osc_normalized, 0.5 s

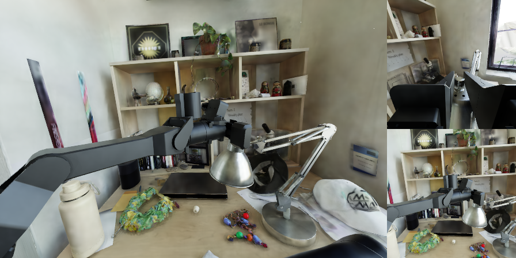R 680 -119 399, 92 -39 -2, -39 -91 -11, 12. Camera 258 -268 480, 77 61 -19, 61 -79 -7

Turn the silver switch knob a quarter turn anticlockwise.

[0.001, -0.013, 0.000, 0.046, -0.076, 0.510, 1.00]
